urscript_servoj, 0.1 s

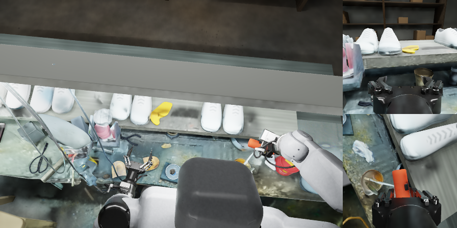R joints -55 -41 15 132 62 -31 -32, 337 -314 281, 27 5 -96, 91 -33 24, 38. L joints 127 -69 -31 -135 -13 -8 -6, 302 204 174, 96 -15 -25, -15 -99 1, 88. Camera -17 56 1360, 39 2 -92, 10 -99 2
servoj([-0.9604, -0.7228, 0.2574, 2.3033, 1.0881, -0.5425, -0.5655]) # right
rq_move(143) # right
servoj([2.2139, -1.1983, -0.5405, -2.3646, -0.2252, -0.1403, -0.1020]) # left
rq_move(0) # left

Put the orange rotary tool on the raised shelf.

servoj([-1.1486, -0.7481, 0.3644, 2.1497, 1.1532, -0.5427, -0.5339]) # right
rq_move(190) # right
